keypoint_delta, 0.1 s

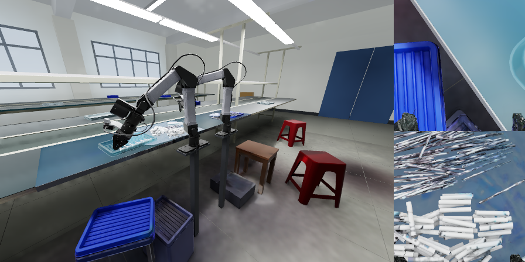R -108 187 1073, -33 80 50, 84 1 54, 50. L -391 281 613, -59 80 -7, -17 -4 98, 49. Camera 371, 0 32 95, 100 0 0

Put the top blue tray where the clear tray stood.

R541488525506505504518502501 L519487488484494467509488464
